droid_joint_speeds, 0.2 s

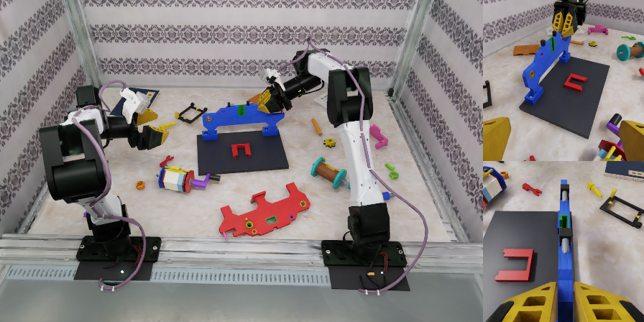R joints 13 139 125 -67 -60 -81, 451 -55 127, -11 85 -51, 99 14 0, 10. L joints 17 64 38 -27 69 51, 269 225 189, 49 -82 -30, -86 -51 0, 79. Camera -534 -14 820, 73 2 -69, 2 -100 0

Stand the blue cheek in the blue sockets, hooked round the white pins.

[0.01, -0.03, -0.04, 0.03, 0.00, 0.02, 1.00, 0.00, 0.00, 0.00, 0.00, 0.00, 0.00, 0.16]
